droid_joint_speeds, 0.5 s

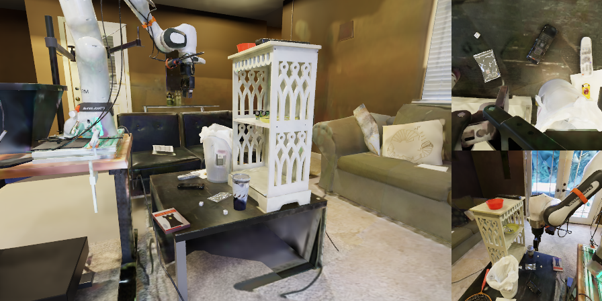R joints 6 -12 10 -148 3 134 5, 400 116 515, -5 0 -100, -16 99 1, 83. Camera 184 -1166 517, 31 93 -21, 95 -32 0

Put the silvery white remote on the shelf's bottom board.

[0.02, 0.35, 0.04, 0.03, -0.04, 0.34, 0.07, 0.00]
